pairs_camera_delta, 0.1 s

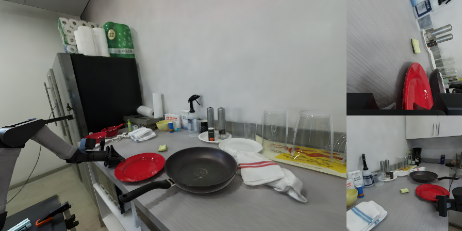R -286 258 785, 88 12 46, 33 -85 -41, 32. Camera 406, -11 -97 -21

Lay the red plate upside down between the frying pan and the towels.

position x=+24 y=-2 z=-14 rotation rx=+0.7 ry=-0.8 rz=-0.7 grip=+1
